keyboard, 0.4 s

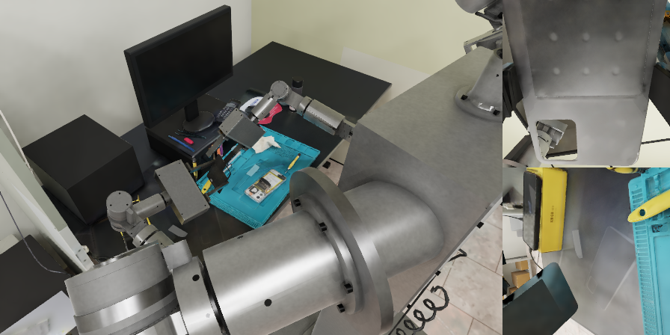R -105 800 813, -67 63 -39, 46 77 44, 95. L -98 749 687, 77 9 63, -54 -42 73, 72. Camera 958, 0 72 69, 100 -1 0

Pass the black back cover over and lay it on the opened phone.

R> d24 r14 s69 k52 e10 l6 L> x3
